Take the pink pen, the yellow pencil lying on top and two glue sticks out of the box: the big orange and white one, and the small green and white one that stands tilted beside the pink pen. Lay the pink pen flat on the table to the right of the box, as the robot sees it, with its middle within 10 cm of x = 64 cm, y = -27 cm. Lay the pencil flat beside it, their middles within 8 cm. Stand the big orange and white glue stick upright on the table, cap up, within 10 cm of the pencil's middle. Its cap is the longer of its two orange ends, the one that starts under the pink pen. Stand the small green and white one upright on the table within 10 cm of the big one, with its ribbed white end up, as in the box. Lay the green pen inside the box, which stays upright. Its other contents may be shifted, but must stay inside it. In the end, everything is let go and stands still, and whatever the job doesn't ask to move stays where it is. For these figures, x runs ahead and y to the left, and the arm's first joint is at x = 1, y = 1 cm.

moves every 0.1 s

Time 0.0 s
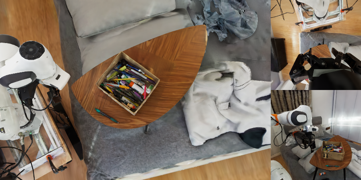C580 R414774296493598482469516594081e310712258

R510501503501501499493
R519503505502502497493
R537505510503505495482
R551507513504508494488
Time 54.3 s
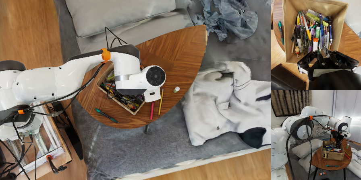C580 R503802310487598511550497586019e396711283

R492501486485506503500
R496503488490504501500
R499503490493503500500
R500502492494502500500
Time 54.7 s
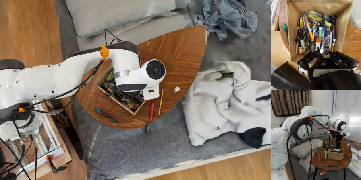C580 R502802308485599505552504585019e396711284

R500501494495502499500
R501500495495502499500
R501500495495502499500
R501499497496502499500
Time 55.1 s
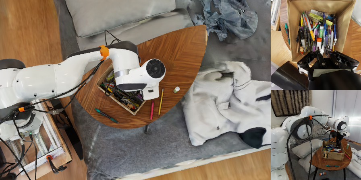C580 R502802307485599502553506584019e396711285

hold
hold
hold
hold
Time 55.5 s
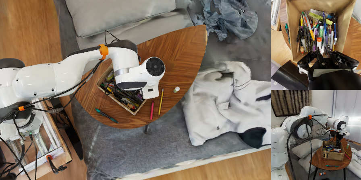C580 R502802307486599500554508584019e396711285

hold
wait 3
R497507499
R495514497
R494519497
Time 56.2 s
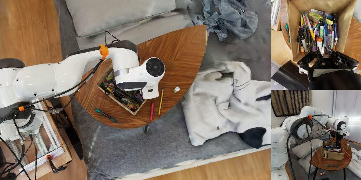C580 R502803307485599500554508584019e396711285

R494522496
R496521497
R497519498
R498516498
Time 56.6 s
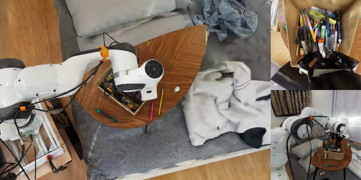C580 R500808306484599500554509583019e396711285

R499515499
R499512499
R500510499
R500509500501500498508
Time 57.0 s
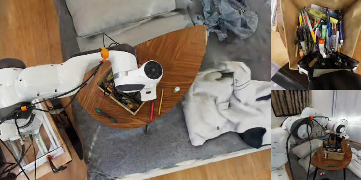C580 R500810306484599500555509583020e396711285

R500509500501500498508
R499510500501500498505
R499510500
R499509500
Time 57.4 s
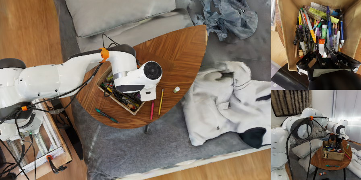C580 R500811306485599500555508583027e396711285

R499507500
R499506500
R499506500
R499506500
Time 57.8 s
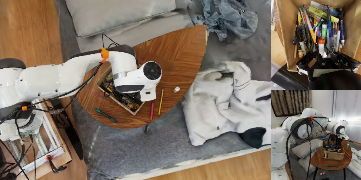C580 R500812306485599500555508583027e396711285

R498505500
R497503500
R496502500
R498502499500500501473
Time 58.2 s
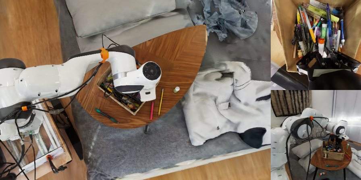C580 R500812306487599500555507583026e396711285

R499501499500500501473
R499501499500500501474
R499502499500500501474
R499502499500500501474
R499502499
R499500499503500504490
R498497499506500508490
R498495500509500512490
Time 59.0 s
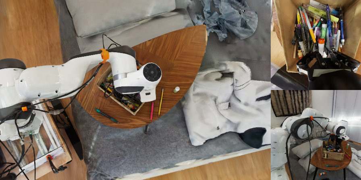C580 R500812306485599503555506583025e396711285

R498493500511499515490
R500493500511499516490
R501493500511499516490
R501495501508499512490
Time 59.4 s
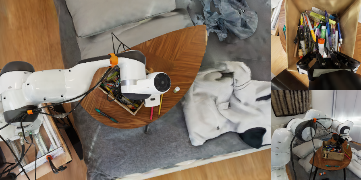C580 R499811305475596511555505583025e401714284

R501497501505498509490
R500498502503498506490
R500499502502498505490
R500499502502498504490
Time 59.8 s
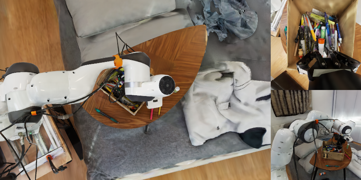C580 R500810305470594514555505584025e404717283

R500499502502498504490
R500499502502499503490
R500499502
R500500502
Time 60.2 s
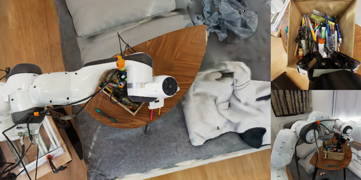C580 R500810305467593515554505584025e406718283

R500500502
R500500502
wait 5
R496497504
R491495506
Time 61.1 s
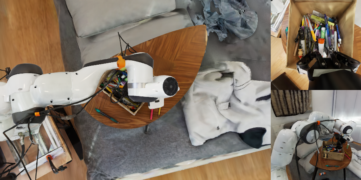C580 R499810306466593515553505584025e406718283

R487493508
R482491511
R479487512
R476483513
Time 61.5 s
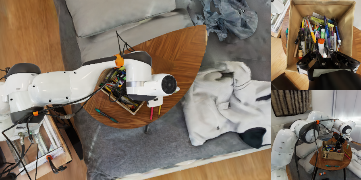C580 R497809308466593515552505585025e404717283

R476469511
R476457510
R483445506501499494490
R490438502503496489490
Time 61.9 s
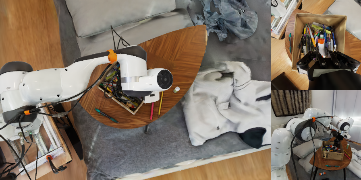C580 R494799311468593516551503586025e399713283

R499447495507491481490
R506459489510486476490
R513474485513484471490
R517484482514482469490
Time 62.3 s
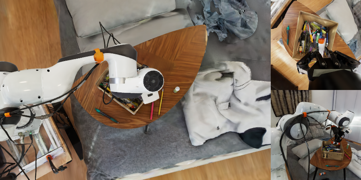C580 R499787311487596524537482591025e389707281

R518489480514481467490
R518489480513481467490
R517489481513481466490
R517488482513481466490
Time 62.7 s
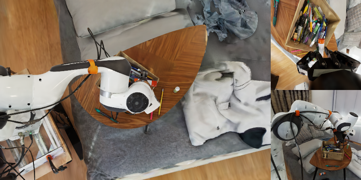C580 R507785308510591540508459591025e382703278

R518488481513481465490
R519488481513481465490
R520489480512481465490
R521490480512481466490
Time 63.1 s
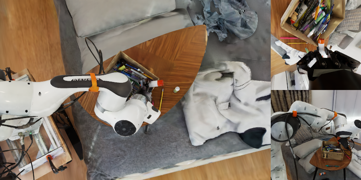C580 R513782304528576559474447581025e380703276

R523492481511482466490
R526494482511481466490
R526497484512480466490
R528497484513480466490
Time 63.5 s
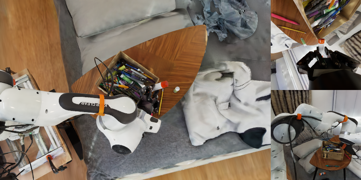C580 R519782301538554575443450565025e385705273

R531497483513480466490
R534498483513479466490
R535499483513479466490
R536500484513479466490
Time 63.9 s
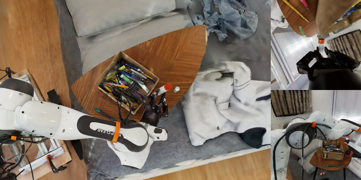C580 R526781297535529589417465544025e398713267

R536503484513479466490
R535505485513479466490
R532517487512481470490
R529528489510483473490
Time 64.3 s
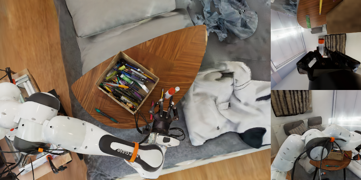C580 R534784293523507597403488523025e414729259

R521538493506488482490
R515544496503492489490
R509546499501495494490
R505545500500497496490
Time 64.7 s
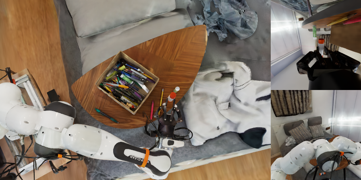C580 R538797291517500599401497517025e423744254

R502539500499498497490
R501534499499498498490
R500521499499498498490
R500510499499498498490
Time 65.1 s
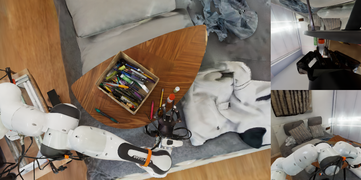C580 R538809292517499599401498517025e426752253

R500502499498498498490
R499498499498498498490
R498497499
R497499499
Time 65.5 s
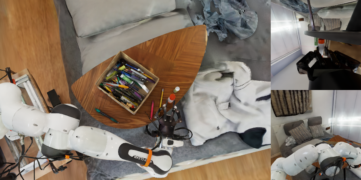C580 R539809292516499599401500516025e427753253

R497501499
R496502499
R497502500
R498502500
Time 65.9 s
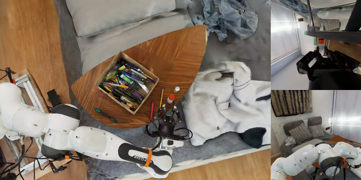C580 R538809291515500599401500515025e427753253

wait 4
R500502500
R500504500
R500506500
R500508500
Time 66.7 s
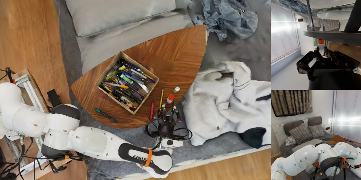C580 R538810291515500599401500515025e427753252

R501508500
R501508500
R502508500
R502508501
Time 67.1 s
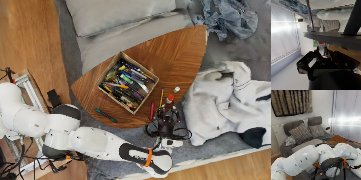C580 R538812291515500599401500515025e427755252

R502509501
R502511501
R502511501
R500500500
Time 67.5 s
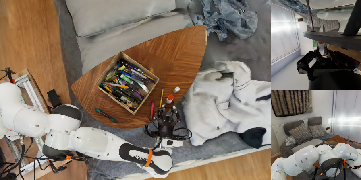C580 R538812291514500599401501514025e427755252

R500500500500500500490
hold
hold
R500500500500500500517
R500500500500500500517
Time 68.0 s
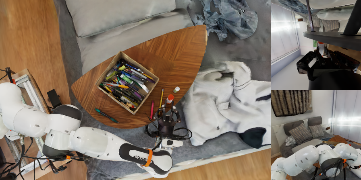C580 R538812291514500599401501514028e427755252

R500500500500500500517
R500500500500500500511
hold
hold
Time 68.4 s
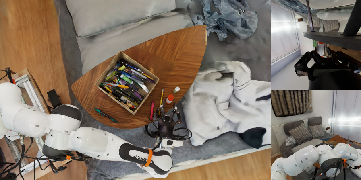C580 R538812291514500599401501514042e427755252

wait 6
R499500491
R498499483
R496491473
R495483468
R494463471500501502500
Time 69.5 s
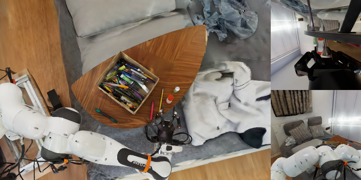C580 R537809284515499599401502515042e426754249

R494446478499501504500
R483441486496507512500
R472443492493513519500
R458457496490520526492
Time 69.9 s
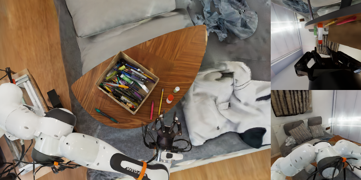C580 R536793278520503598402495520041e420743249

R448471497488525531492
R437484499487528535488
R426500502489530538494
R418515504491532539495
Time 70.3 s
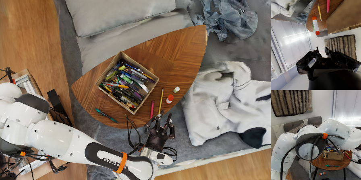C580 R529780274539525589413478544027e402717259

R414523504492532539500
R415524503492532538500
R422513499491531535500
R430502496490531533500
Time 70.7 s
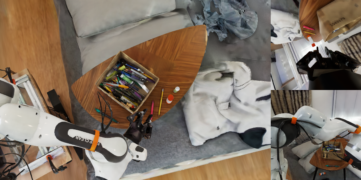C580 R509787275547551572442456569027e379703269

R435497494490531531500
R438499494490531530500
R440502494489531529500
R442508493489531529500
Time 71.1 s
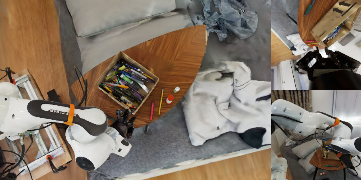C580 R493788273543574552477454586027e359698275

R444511492489531528500
R445513490489532527500
R446515489489532527500
R448516489488532527500
